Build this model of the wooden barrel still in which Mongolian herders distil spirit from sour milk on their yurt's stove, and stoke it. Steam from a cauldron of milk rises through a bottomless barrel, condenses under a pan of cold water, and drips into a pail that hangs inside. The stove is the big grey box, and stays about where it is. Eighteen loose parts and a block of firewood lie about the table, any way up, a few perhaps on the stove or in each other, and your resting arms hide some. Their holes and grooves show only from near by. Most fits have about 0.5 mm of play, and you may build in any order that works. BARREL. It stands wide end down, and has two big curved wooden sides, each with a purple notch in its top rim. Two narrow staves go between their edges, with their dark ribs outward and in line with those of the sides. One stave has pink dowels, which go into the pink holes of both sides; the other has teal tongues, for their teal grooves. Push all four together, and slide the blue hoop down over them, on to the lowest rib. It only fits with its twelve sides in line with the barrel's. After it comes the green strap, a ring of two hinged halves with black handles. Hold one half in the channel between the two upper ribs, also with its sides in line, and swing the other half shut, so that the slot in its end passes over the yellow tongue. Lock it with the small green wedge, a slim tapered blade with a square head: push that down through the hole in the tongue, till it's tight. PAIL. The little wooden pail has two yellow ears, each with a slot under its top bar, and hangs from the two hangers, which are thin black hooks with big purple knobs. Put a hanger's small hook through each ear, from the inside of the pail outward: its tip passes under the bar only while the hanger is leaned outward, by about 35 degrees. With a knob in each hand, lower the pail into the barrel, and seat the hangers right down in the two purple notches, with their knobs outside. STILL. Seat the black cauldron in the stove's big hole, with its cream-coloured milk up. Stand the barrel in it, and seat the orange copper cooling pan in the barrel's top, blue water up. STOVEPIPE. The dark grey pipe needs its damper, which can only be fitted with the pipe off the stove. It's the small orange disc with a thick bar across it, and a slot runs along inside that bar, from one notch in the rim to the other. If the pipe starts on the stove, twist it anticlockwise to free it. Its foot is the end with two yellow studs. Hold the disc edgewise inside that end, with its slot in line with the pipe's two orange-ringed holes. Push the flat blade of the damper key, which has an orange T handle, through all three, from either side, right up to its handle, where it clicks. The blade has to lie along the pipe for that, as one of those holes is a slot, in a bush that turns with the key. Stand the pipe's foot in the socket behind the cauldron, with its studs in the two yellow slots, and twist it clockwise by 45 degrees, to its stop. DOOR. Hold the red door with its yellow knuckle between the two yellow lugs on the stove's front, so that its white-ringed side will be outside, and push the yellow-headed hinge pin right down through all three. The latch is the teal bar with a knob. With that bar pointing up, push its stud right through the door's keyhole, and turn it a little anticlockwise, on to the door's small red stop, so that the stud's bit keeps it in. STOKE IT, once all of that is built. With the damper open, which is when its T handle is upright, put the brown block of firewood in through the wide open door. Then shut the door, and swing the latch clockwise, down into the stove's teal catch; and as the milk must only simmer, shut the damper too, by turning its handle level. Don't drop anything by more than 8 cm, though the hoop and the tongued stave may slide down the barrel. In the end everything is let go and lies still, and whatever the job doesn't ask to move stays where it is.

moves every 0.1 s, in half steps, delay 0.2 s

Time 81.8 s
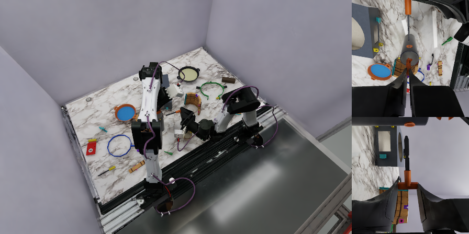C557 R503707389422503563497400500041 L476689379524597510536501407003

R500494500
hold
hold
R497496500
hold
hold
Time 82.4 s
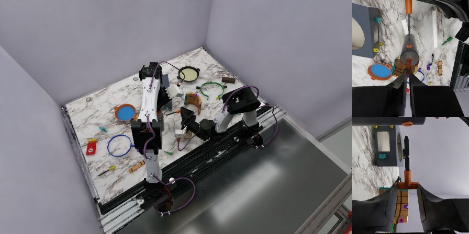C557 R504706389422502563498400500042 L476689379524597510536501407003

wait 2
L500506500
L501512498
L501514498501502498498
L502514501
L502512504
L504510505
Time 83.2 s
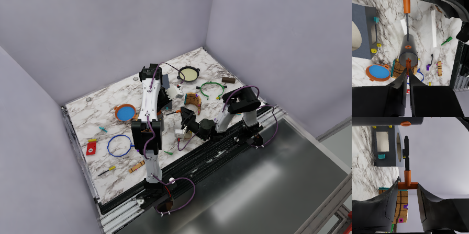C557 R504706389422501563499400501042 L476691378524597508536499407003

L504506505
L504500505
L505498504
L503498502
hold
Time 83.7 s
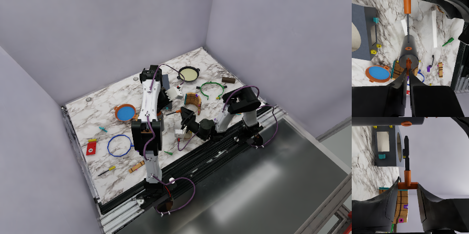C557 R504706389422502563498400501042 L476693378524597509536500407003

hold
hold
hold
hold
hold
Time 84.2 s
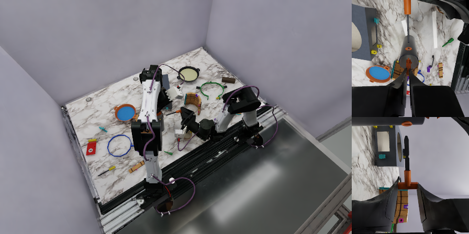C557 R504706389422502563498400501042 L477693378524597510535500407003

R497498498 L500504500
R492498497502500501490 L500506500
R491498496 L500508500
R488500496504502501490 L499508502
R489504494 L499508502
R489508494507502498490 L499508502
R494510495507502498490 L500508503
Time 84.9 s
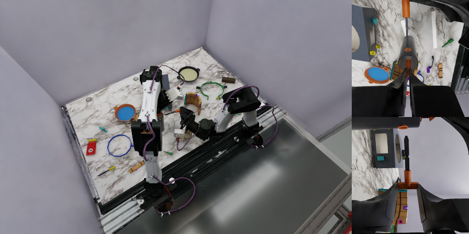C557 R502705388422501563500400501042 L477694378524597509535500406003

R496512495505502496490 L500508503
R498510496505502496490 L500508503
R500508497 L499508502
R500510497 L499506504
R502510497 L499506504
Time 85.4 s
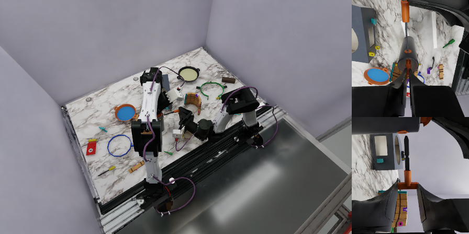C557 R501705388422500563500400500042 L477696378524597509535500406003

R502510497 L500508503
R502504497 L499510502
L499508502
L500506503
L500506503
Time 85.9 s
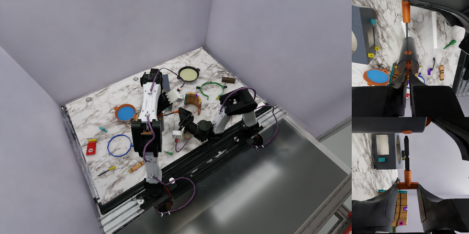C557 R501706388423500563498400498042 L477698378524597509535500406003

L500508503
L499508502
L499508502
L499508502
L500508503
